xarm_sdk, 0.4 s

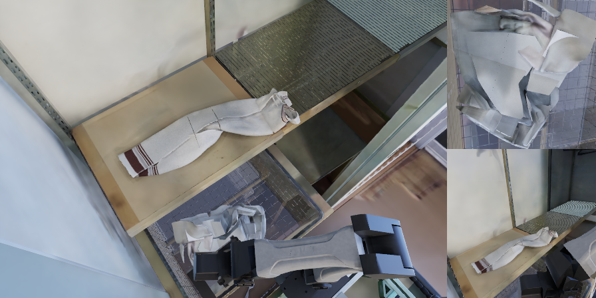R 180 134 48, 30 0 -95, 95 0 30, 19. Camera 76 256 920, 37 -28 -89, -60 -80 0
arm.set_servo_cartesian([179.6, 134.3, 48.3, 162.3, 0.3, 90.1])
arm.set_gripper_position(223)

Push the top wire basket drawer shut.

arm.set_servo_cartesian([118.7, 128.0, -9.2, 163.6, 0.6, 88.3])
arm.set_gripper_position(73)
